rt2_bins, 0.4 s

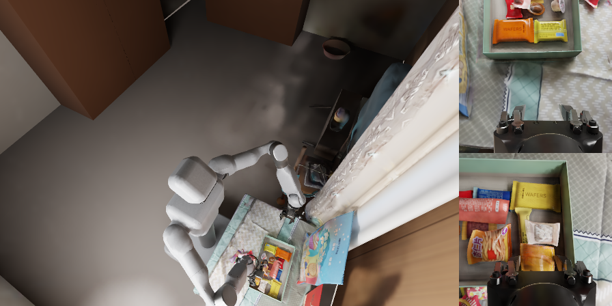R 443 -110 50, 33 0 -95, 9 -100 3, 56. L 461 301 130, 0 -20 -98, -100 -8 2, 56. Camera 367 -347 1858, -25 47 -84, 88 47 0

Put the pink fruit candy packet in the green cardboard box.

0 128 129 128 129 128 127 58 128 128 128 128 128 128 91
